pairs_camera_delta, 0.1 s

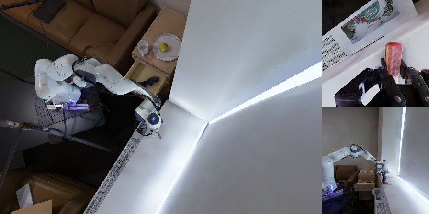R -48 147 1397, 0 22 98, 90 -44 10, 29. Camera 1452, 0 -22 -98

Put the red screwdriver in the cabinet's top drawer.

position x=-5 y=-19 z=-43 rotation rx=+0.0 ry=+0.0 rz=-0.6 grip=-29
